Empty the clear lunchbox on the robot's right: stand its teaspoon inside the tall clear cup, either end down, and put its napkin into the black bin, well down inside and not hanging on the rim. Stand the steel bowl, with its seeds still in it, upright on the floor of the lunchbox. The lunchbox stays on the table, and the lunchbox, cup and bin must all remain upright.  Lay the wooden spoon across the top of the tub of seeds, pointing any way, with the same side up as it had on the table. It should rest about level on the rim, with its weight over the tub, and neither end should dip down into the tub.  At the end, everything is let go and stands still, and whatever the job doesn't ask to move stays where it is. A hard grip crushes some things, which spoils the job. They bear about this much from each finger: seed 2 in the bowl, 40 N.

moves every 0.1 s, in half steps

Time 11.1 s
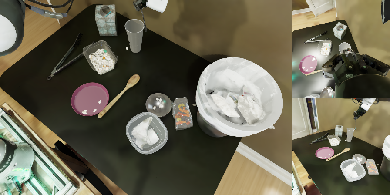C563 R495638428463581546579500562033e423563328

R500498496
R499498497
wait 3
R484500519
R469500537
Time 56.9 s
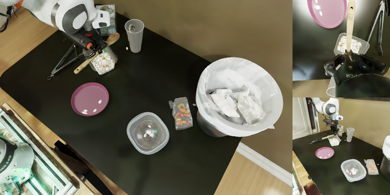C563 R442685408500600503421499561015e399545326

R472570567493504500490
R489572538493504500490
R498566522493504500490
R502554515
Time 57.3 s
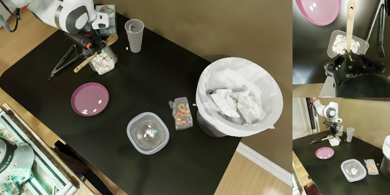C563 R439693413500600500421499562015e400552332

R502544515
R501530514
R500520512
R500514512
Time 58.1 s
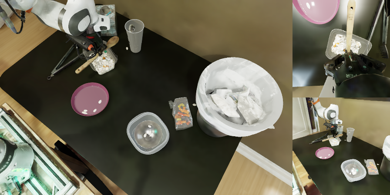C563 R439697414499600500422500562015e401555335

R499508506
R500506504
hold
R504500498
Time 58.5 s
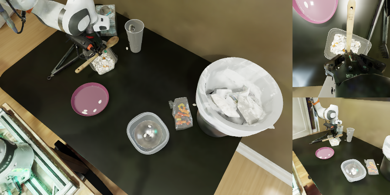C563 R439698415500600500422500563015e401555336

R504500498
R502500497
hold
hold
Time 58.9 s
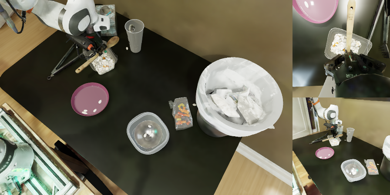C563 R439698415500600500422500563015e401555336

hold
hold
R499500497500500500527
R499500497500500500527
R499500497500500500527
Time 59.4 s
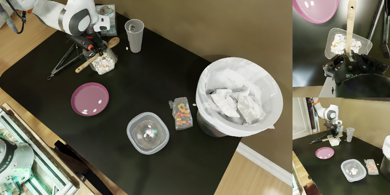C563 R439698415500600499422501563028e401556336

R498500499500500500518
R498498499502500501510
hold
hold
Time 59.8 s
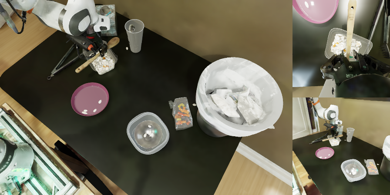C563 R439698415500600499422501563042e401556336

hold
hold
hold
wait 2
R497498498
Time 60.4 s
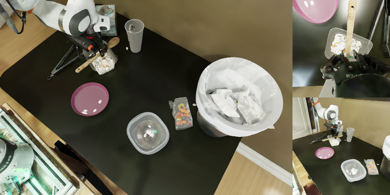C563 R440699415500600500422500563042e401555336

R497476498
R497454498
R494416490499500502540
R487384478499500502540
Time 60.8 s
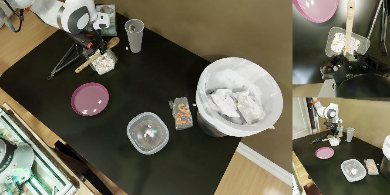C563 R440695416501600501422500563045e400554335

R480368463496500502540
R475364448496500502535
R474386445496500502526
R477412449495500501518
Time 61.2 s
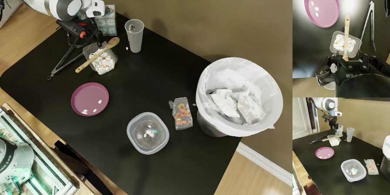C563 R438675413501600502423499563083e396543324

R482448459495498501509
R490476471
R493492480
R497498486
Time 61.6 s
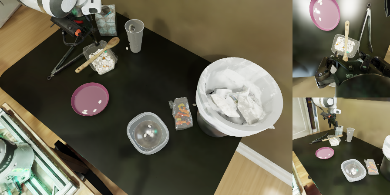C563 R436671409500600502423499563088e394539319

R499498490
R500496493
R501496494
R502494497
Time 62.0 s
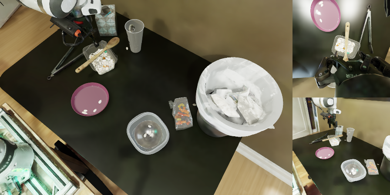C563 R436671408500600500422500563088e394539319

R503494499
R502496501
R502498504
R502500504
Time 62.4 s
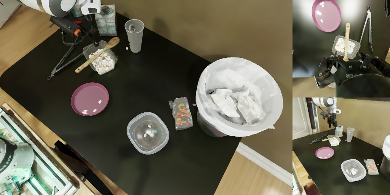C563 R436670408500600500422500563088e394539319

hold
hold
hold
hold
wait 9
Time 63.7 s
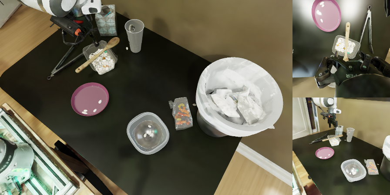C563 R436671408500600500422500563088e394539319

hold
hold
hold
hold
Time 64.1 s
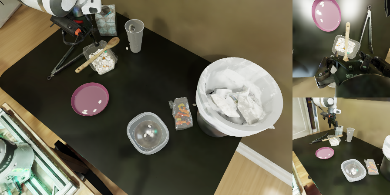C563 R436671408500600500422500563088e394539319

hold
hold
hold
hold
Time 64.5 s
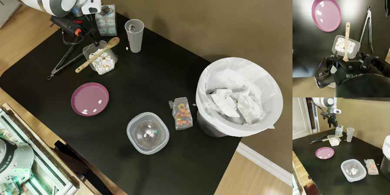C563 R436671408500600500422500563088e394539319

hold
hold
hold
hold
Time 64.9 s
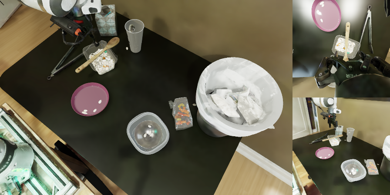C563 R436671408500600500422500563088e394539319

done
